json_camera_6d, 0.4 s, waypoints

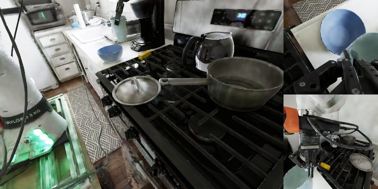R -136 -394 756, -33 64 69, -3 -74 67, 6. Camera 360, -12 -78 -61
{"arm": {"position": [-0.136, -0.394, 0.756], "rotation": [-0.943, -0.202, -0.266, -0.030, -0.742, 0.670], "gripper": 0.006}}

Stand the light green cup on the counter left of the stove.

{"arm": {"position": [-0.051, -0.351, 0.782], "rotation": [-0.939, -0.245, -0.242, 0.010, -0.722, 0.692], "gripper": 0.000}}
